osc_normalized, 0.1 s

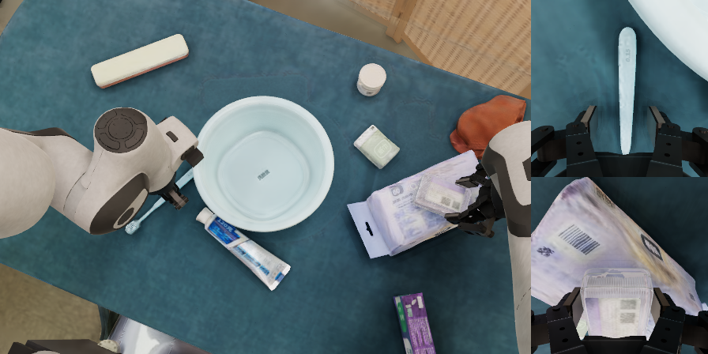R 575 -305 100, -1 41 -91, -100 0 1, 57. L 413 199 24, 2 0 -100, -39 -92 0, 44. Camera 234 -77 1030, 26 11 -96, 38 -93 0

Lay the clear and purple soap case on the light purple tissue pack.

[0.000, 0.000, 0.000, 0.000, 0.000, 0.000, -0.82, 0.000, 0.000, 0.000, 0.000, 0.000, 0.000, 0.05]
